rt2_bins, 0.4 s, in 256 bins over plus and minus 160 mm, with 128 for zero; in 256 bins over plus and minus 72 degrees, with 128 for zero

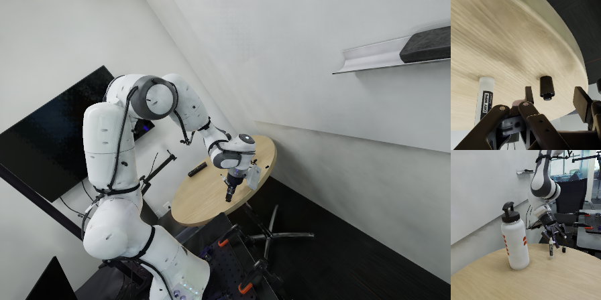R 273 311 33, -55 45 -70, -65 -76 2, 48. Camera 261 -606 593, 13 92 -36, 77 -32 -55

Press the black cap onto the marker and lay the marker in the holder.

0 124 132 125 128 128 128 113
